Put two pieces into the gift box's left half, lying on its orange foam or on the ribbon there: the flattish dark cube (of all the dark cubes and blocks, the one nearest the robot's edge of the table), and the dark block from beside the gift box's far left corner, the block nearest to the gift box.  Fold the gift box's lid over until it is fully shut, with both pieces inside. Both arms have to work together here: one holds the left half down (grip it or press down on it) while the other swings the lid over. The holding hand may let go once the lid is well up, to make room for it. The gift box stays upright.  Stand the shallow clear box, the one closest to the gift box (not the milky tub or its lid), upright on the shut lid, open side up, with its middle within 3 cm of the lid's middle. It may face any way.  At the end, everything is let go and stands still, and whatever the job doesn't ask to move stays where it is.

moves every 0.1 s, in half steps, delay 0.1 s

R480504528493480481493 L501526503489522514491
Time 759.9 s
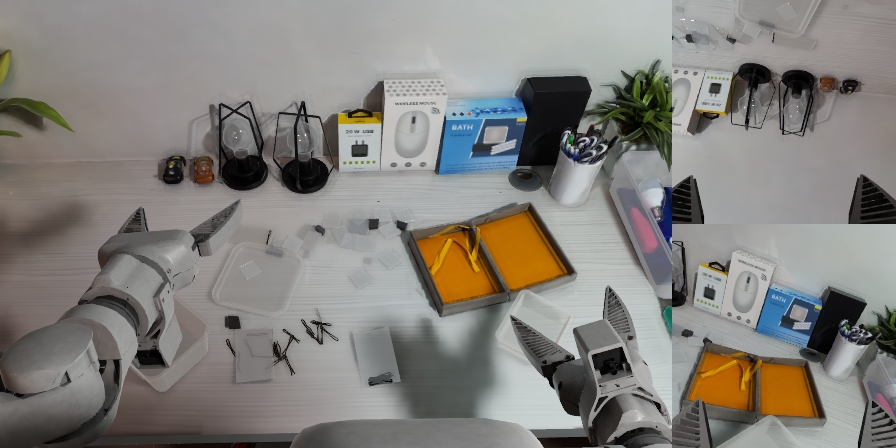C549 R572673364501538593594467513119e611619213 L450644384507538592401513503119e409660256

R459510553488460461493 L502552505475544528491
R445510564485452453489 L491560509472550535486e372370549
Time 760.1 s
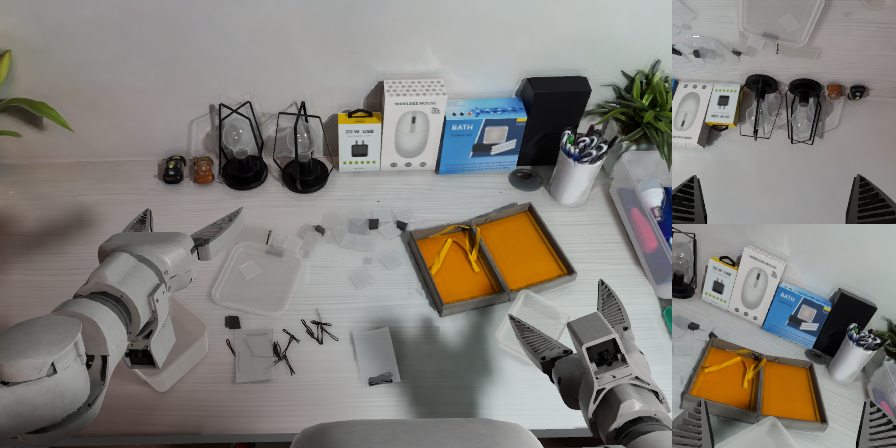C549 R569675370494542590586456527112e617622222 L451649384518547586402506518110e399652260

R443508568485450453493e577532663 L489558510473550538491e383338541
R446502571488450452489e570504682 L490562506470552539486
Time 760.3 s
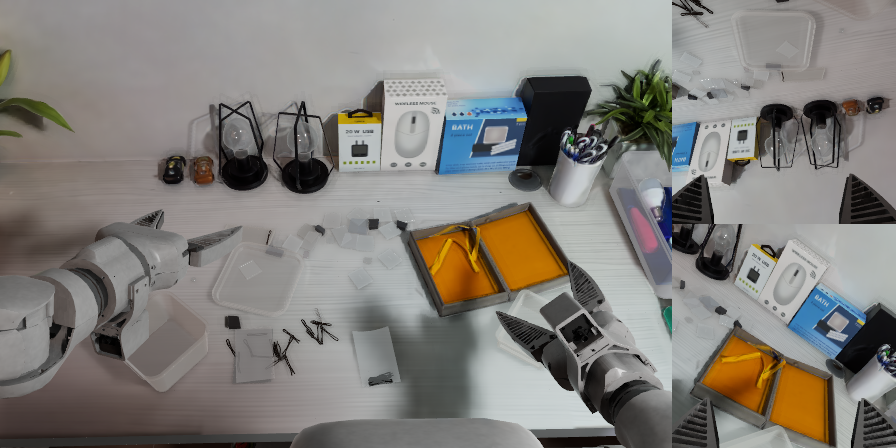C549 R565676374488548587575448540107e623624233 L451653385526554580405499531102e391642263

R450504571488450452492 L490566502468554538490
R450504571487450449489 L491570500467556540486e458314573
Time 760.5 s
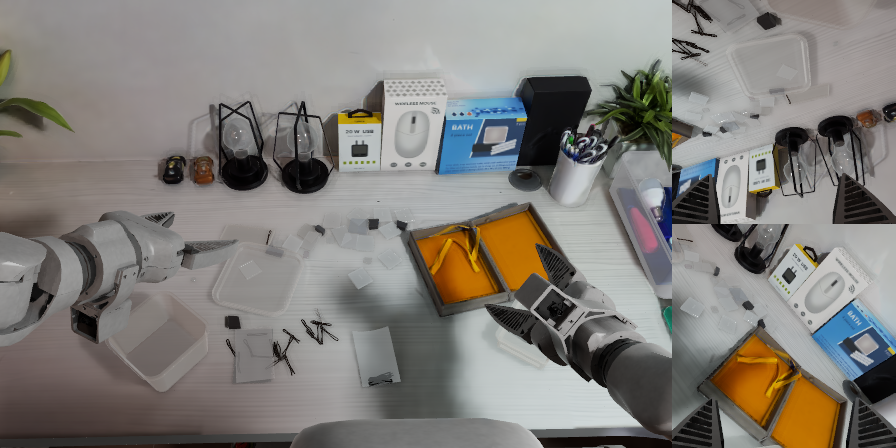C549 R558678382480557580552437558097e631622256 L451660386532566568414491550089e381624268

R450504571487452449493 L491572500464562543491e482282587
R449502573488450452489 L488574503462566546486e504282615
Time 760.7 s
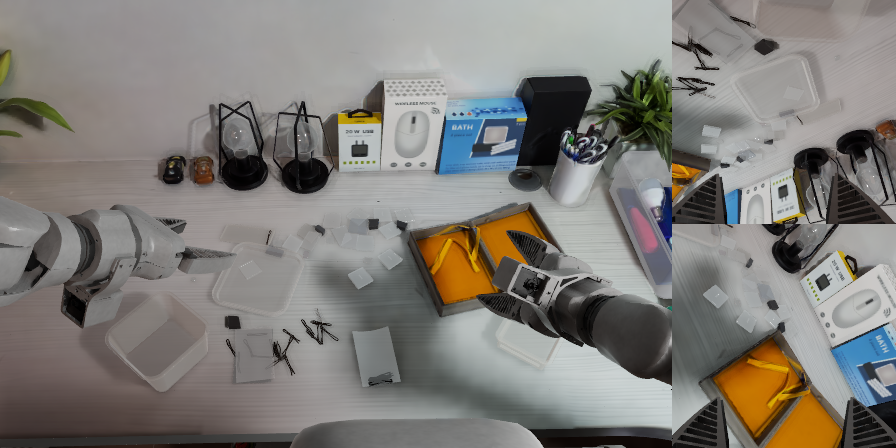C549 R554680385478564574537436567091e633618268 L452665385535573559421489560081e379614273

R452482599489444444492e468572682 L477572507462570551491e514368655
R441468627488432432489e446576718 L453554519465570554487e524426671
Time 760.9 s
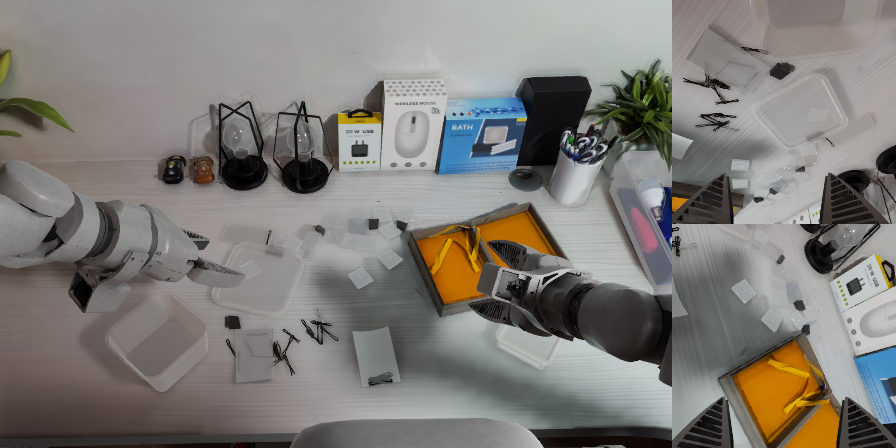C549 R552685387476569568524436573082e633621276 L455676384537583542436490577068e379602284

R424464643484418419493e421564760 L451550523463576558491e537416691
R409462656481406406489e398536799 L454554522459586562486e562358716
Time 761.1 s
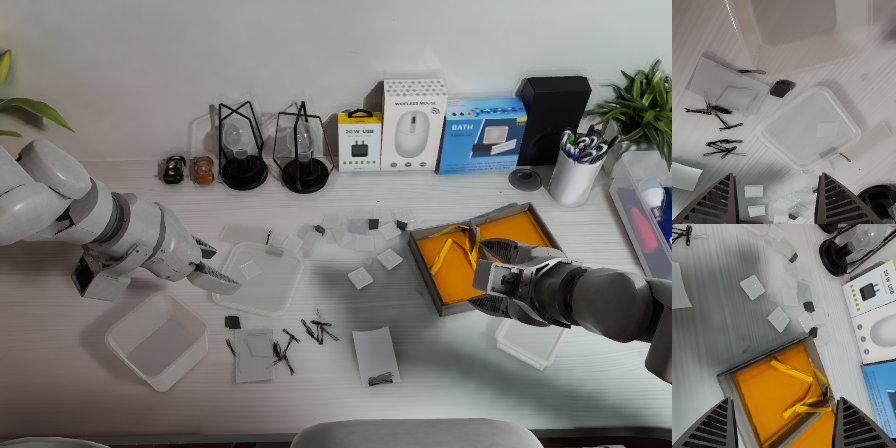C549 R551687391475572565516437576074e631626281 L455680384536587533446491584058e380599292

R393458662479394392492e373500832 L448562520453596570490e606304740
R391460665477382378489e352446857 L436548513460586569500e602302707
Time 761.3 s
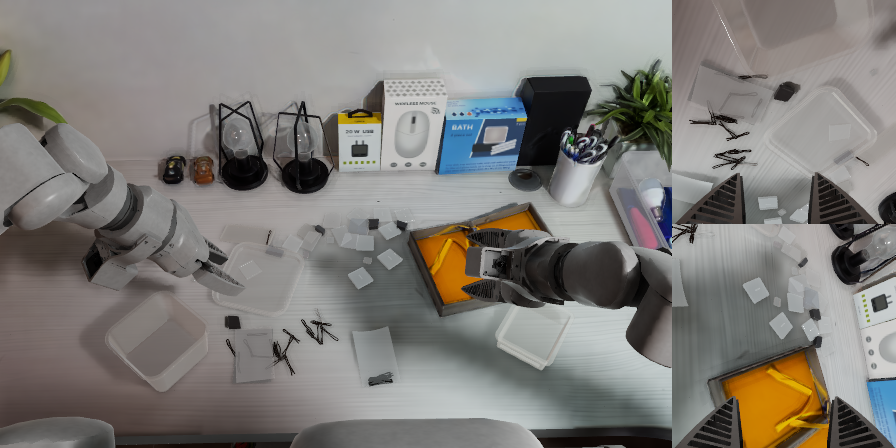C549 R547688395472574561509439579068e629631287 L458683385538589527452494588050e381599299

R400462667479374363493e332376872 L407534508469576569500e596300673
R417464673482368349489e308316871 L381522507476564568500e588302636
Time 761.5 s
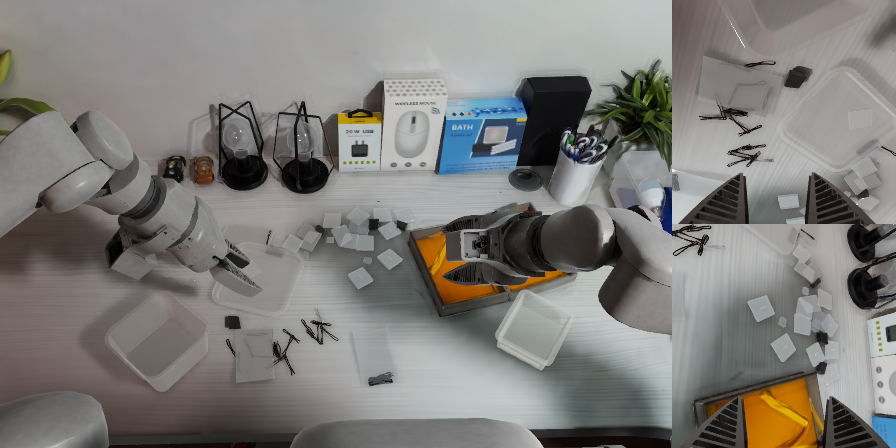C549 R536689402466579551491443582059e623634301 L466687386539591516465499594048e384595310

R436462683484362339492e273276857 L362508509482550565500e577312599
R460460694489356330489e231252832 L356494513490538557500e565330567
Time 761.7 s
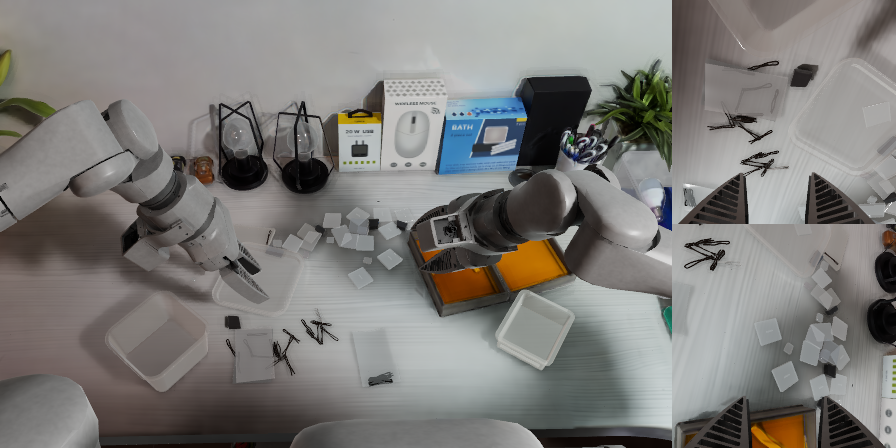C549 R528690405465583544477447582053e619633312 L466690385536593509473501596048e387590316

R482456707493354326493e183252793 L364482519494526548500e552354539
R526442695504378344500e217280728 L389470527501514534500e536390517
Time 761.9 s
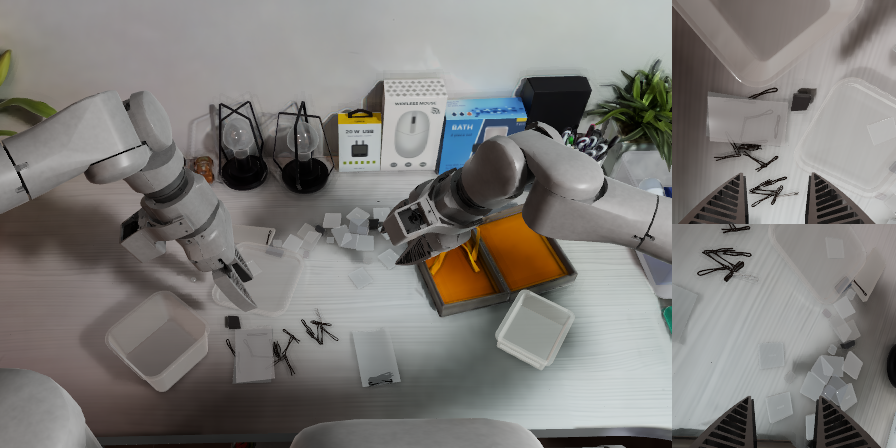C549 R516695409472592529444460573044e606623332 L457693383522597500484503599048e392579322

R560422675513406371500e268322655 L433460532507506519500e519432502
R569418638516438403500e332370590 L486462533509502504500
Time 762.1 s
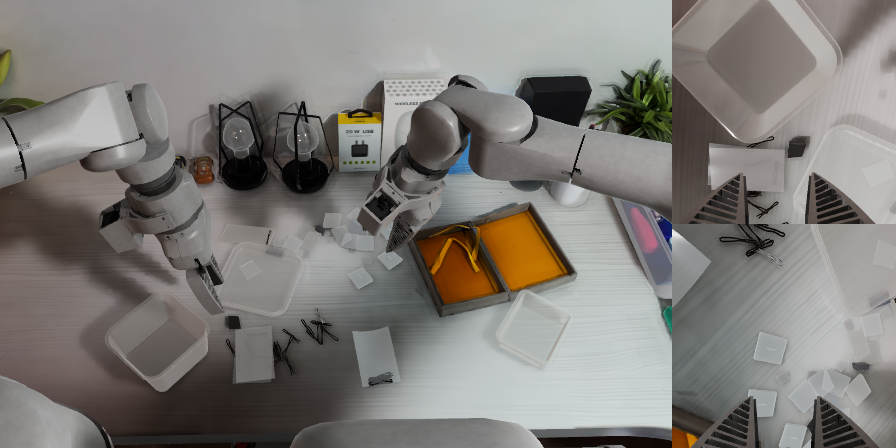C549 R516695417487596525423475559044e595614343 L449691384515599501486502599048e394573323

R545422591514468443500e400418543 L502490510
R501452536510490485500
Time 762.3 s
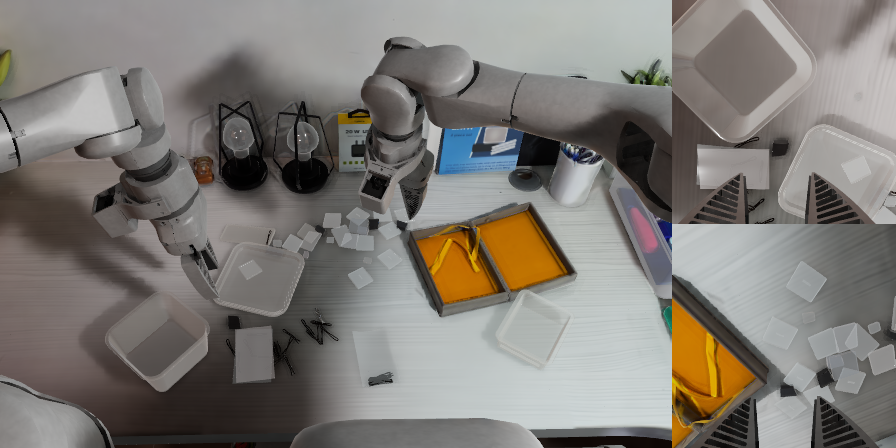C549 R523689429511595529410498543044e581604351 L448688387514599503486499599048e394571322

R500492504
R505500503
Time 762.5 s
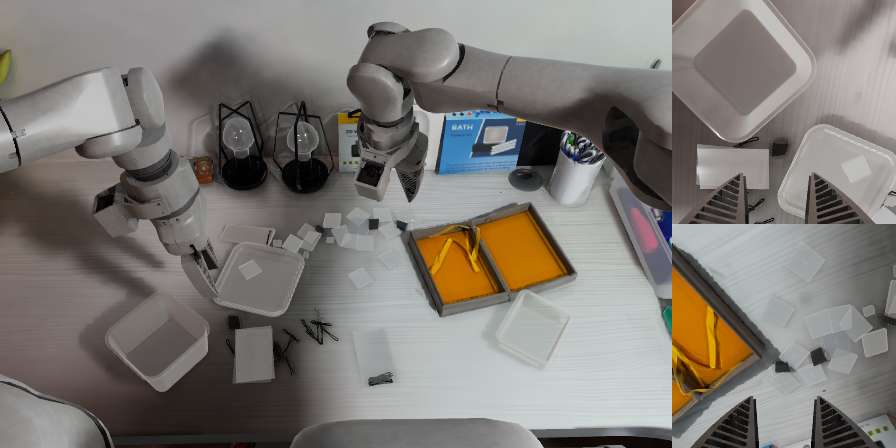C549 R523685431513594531408500540044e578601352 L448688387514599503486499599048e394571323

R505500503
R505500503
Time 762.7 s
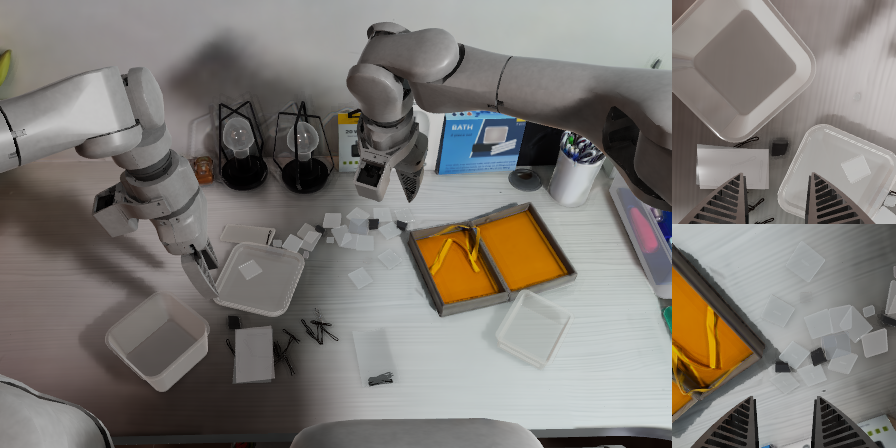C549 R523685431514594531408500540044e578601352 L448688387514599503486499599048e394571323

R504498502
hold
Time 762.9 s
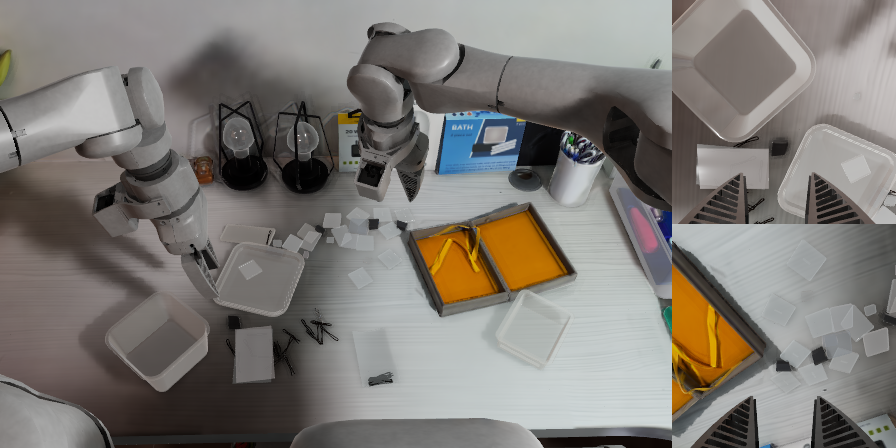C549 R523685431514594532408500540044e578601352 L448688387514599503486499599048e394571323

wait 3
R508544515500502500500 L504512500499472502500
R514586531500506500500 L506524501499442502500
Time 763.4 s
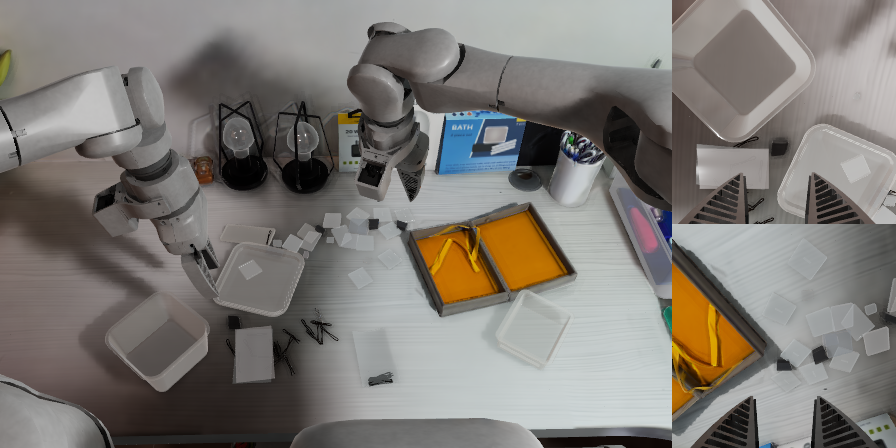C549 R524687433514594532409500541044e577603352 L450687389515599505479498598048e395571323

R513612528497506501500 L499542488495430502500
R509614527497506501500e451546496 L495552482492430503500
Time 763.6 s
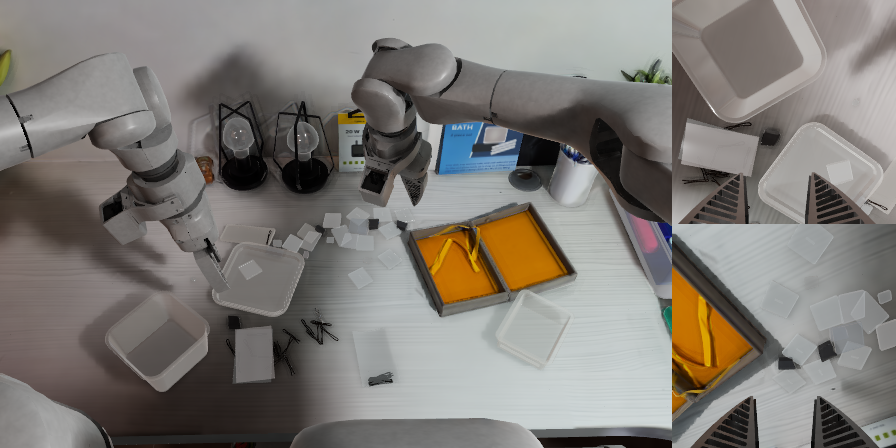C549 R527698437515594532410500544044e574607352 L452689390514599510455498589048e395574325

R503572512e467520500 L491558478491430505500e516530528
R487518498 L497548488493424505500
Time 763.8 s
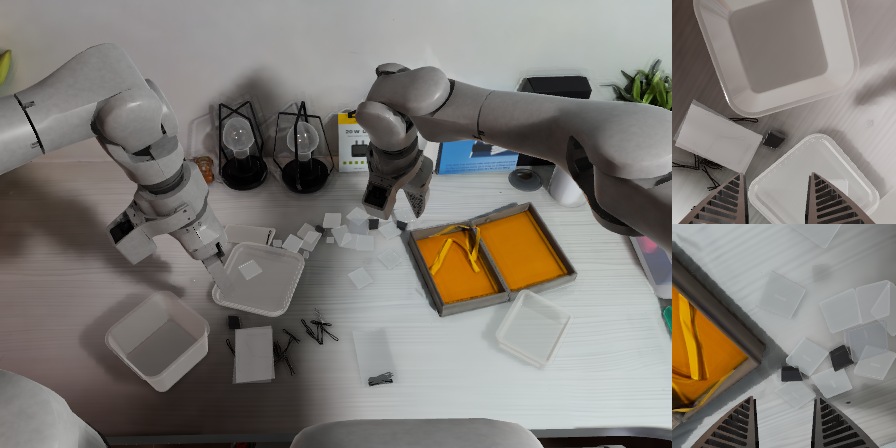C549 R529707439517594531411501545044e571610351 L452694388513599509440500580048e396578327

R487500496 L498542495495412506495e522498524
R493502497 L498544495495398506495e519496520
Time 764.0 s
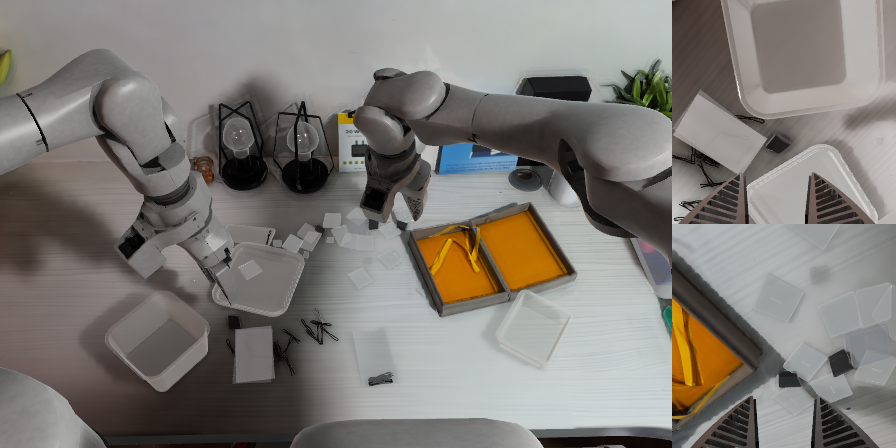C549 R528707439516594531411501545044e570610351 L453698387512599510429502570045e397578328

R493502497 L492538503496386509500e513502515
R493502497e496480505 L481538502493376510500e508510511
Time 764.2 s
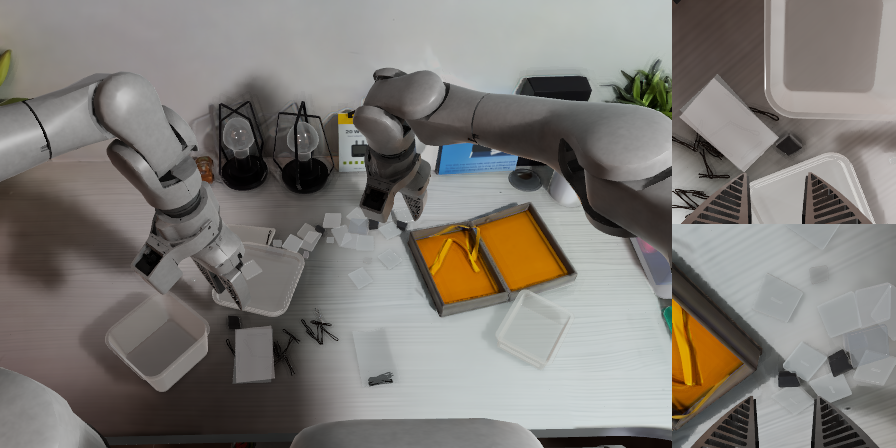C549 R528707439516594531411501545044e570609352 L457700388511599513415503553043e398579329

R495502497e496476505 L470544492490376511500
R494488508 L469546485489384510500
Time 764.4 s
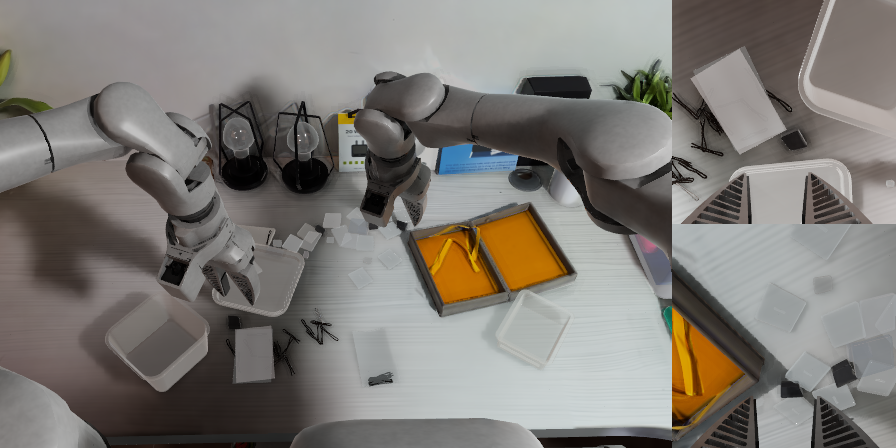C549 R527707439516594531410500544044e570608352 L456703390505599514402502519043e398580330

L479530483490430506500
L490516484494476504500
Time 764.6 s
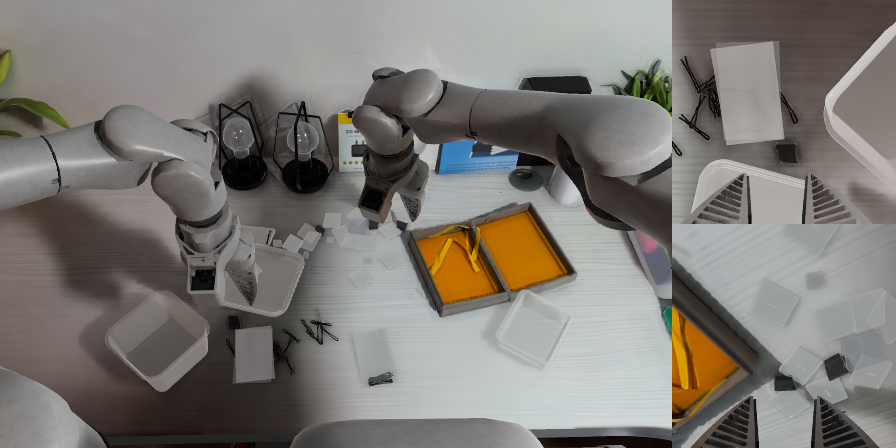C549 R527707439515594531410500544044e570608352 L454705389500599513400501495043e398581331

R503502499 L498506490
L500506491
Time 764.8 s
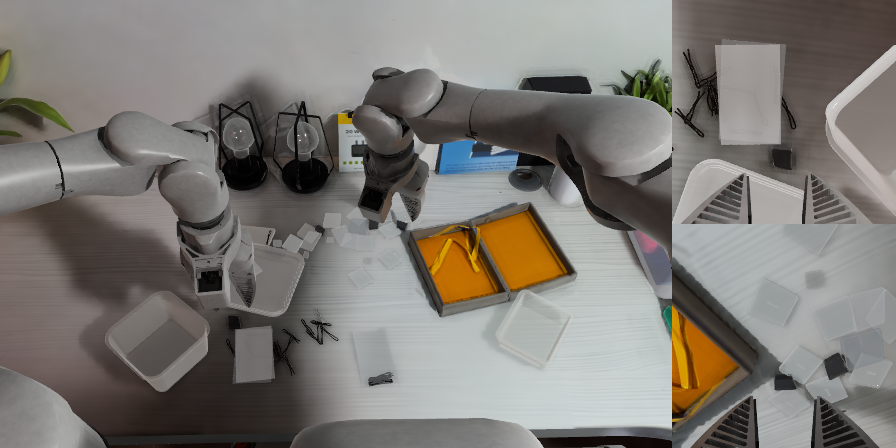C549 R527707439516594531411500545044e570607352 L454706389498599512401500489043e399582331

L498506490
L498504490
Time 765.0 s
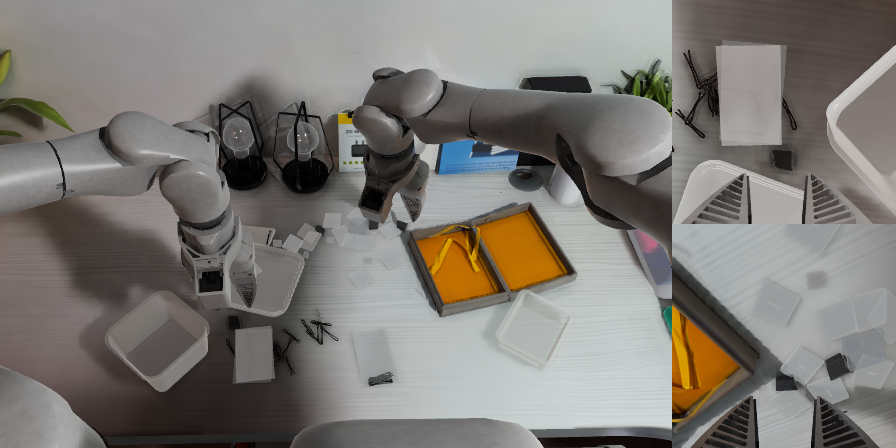C549 R527707439516594531411500545044e570607352 L454706389498599511401500489043e399582331

L498504490
L499504493
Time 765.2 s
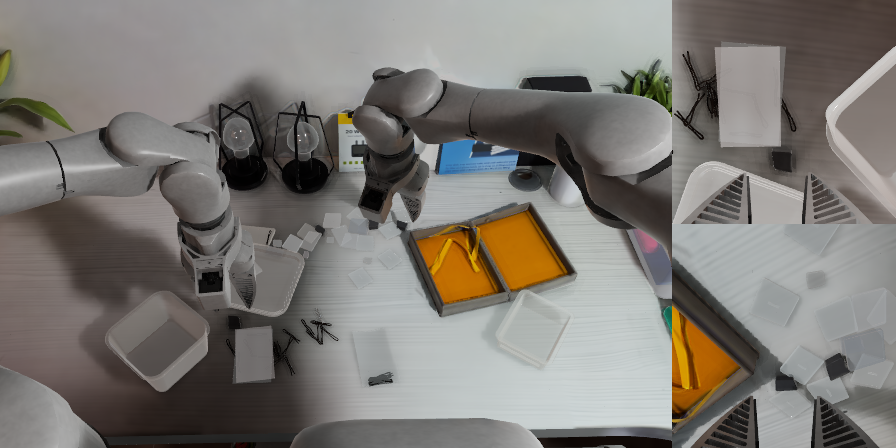C549 R527707439516594531411500545044e570607352 L454707388498599511401499489043e399582331

L500502496
hold
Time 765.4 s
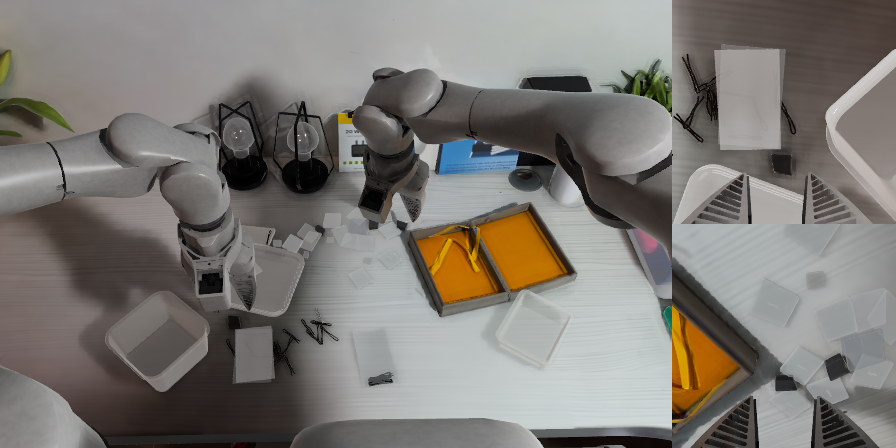C549 R527707439516594531411500545044e570607352 L454707388498599511401499489043e399582331

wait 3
R506534512500498500490 L496538503500500500490
R508566524500496500490 L492574503500500500490
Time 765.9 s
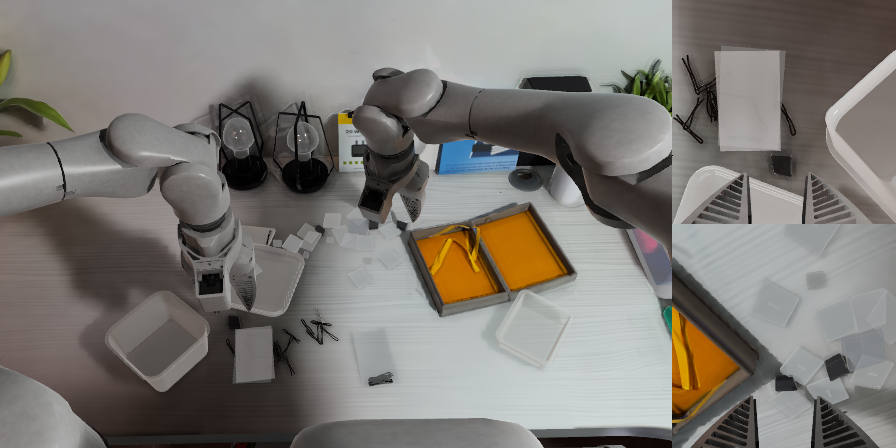C549 R527707440515594531411500545041e569608352 L453708388498599511401499489040e399583331

R507564512498496499495 L496566500
R504544502 L502540501
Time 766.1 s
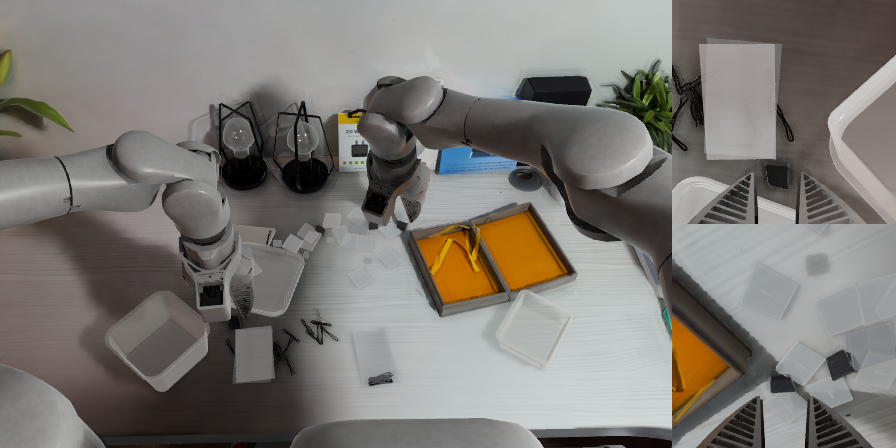C549 R528715443514594531410499544034e565613351 L452717387498599510401499488032e400586333

R503522499499498497492 L503518504
R502510496499498497492 L501506503
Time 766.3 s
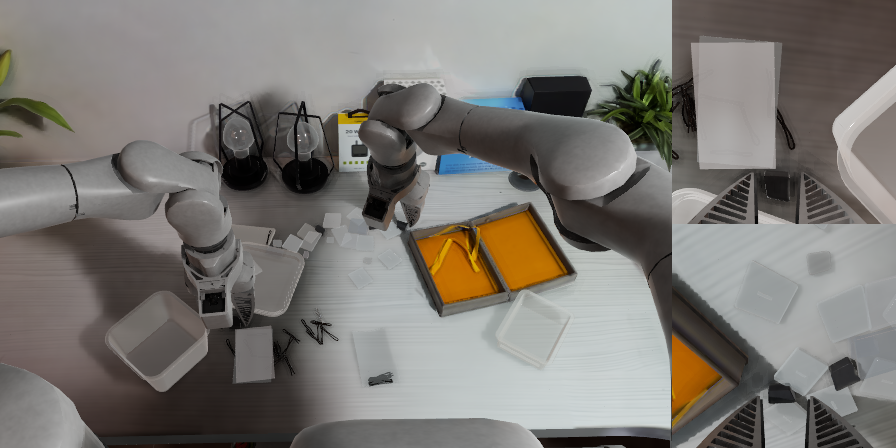C549 R528717443515594531410499544029e564614351 L453719387498599510401499488032e401587333

R502506496 L502500505
R504504495 L502500505
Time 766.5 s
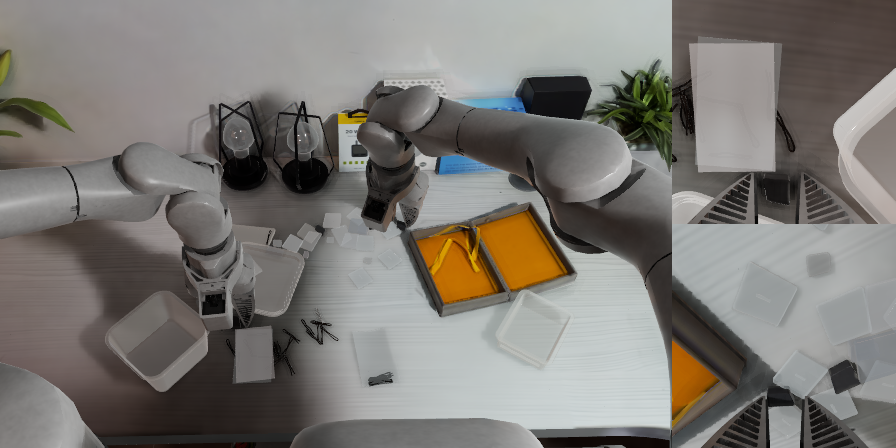C549 R528717443515594531410499544026e563615351 L452719387498599510401499488032e401587334

R503504495 L502500505
R504504497 L502500505
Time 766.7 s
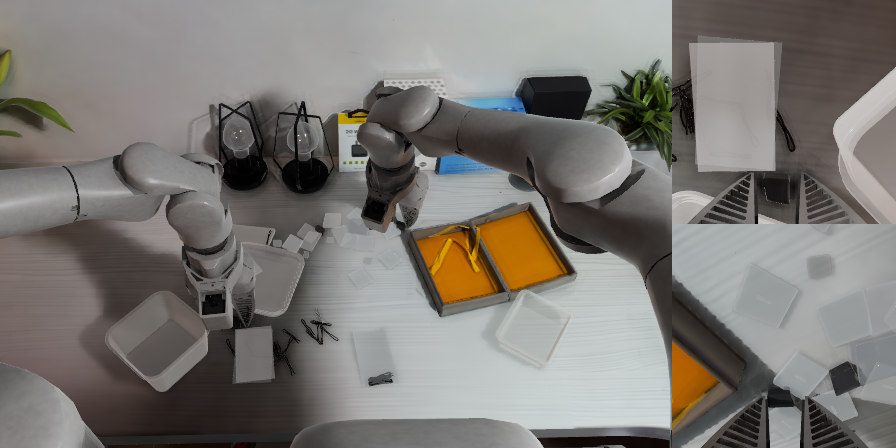C549 R528717443514594531410499544026e563615351 L453719388498599510401499488032e401587334

R504506500 L501500503
R504510502 L502502501
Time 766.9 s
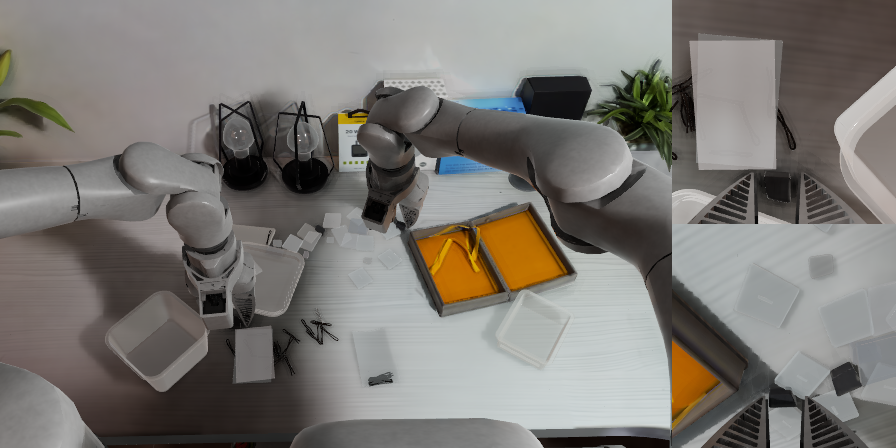C549 R528717443515594531410500544026e563615350 L453719388498599510401499488032e401587334

R500508500
R498504499
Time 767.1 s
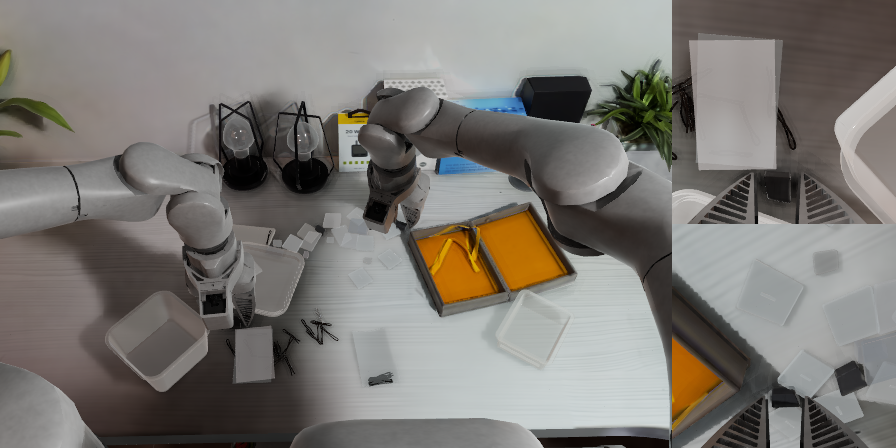C549 R529718443515594531410500544026e563616350 L453719388498599510401499489032e401587334

R497502496500498500487 L499500502500500500481
R497502496500498500487 L499500502500500500481
